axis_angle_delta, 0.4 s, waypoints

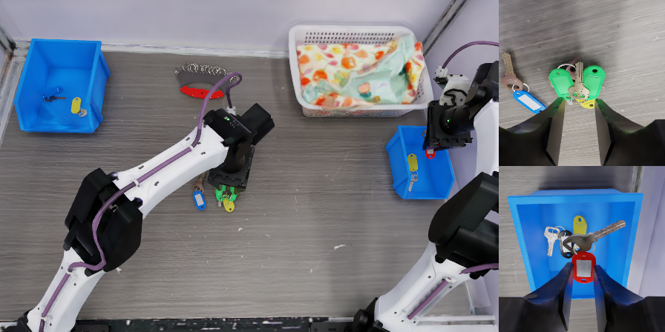R 412 -503 108, 35 -6 -94, -1 -100 6, 21. L 327 -30 42, 16 -4 -99, -21 -98 1, 33. Camera 12 -16 849, 41 -7 -91, -1 -100 7

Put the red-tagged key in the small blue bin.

right position: -0.7 0.4 -6.2; rotation: 0.44 0.90 0.00 8.6; gripper: 1.5
left position: -0.6 0.4 -2.6; rotation: 0.64 0.77 0.00 3.4; gripper: 3.2
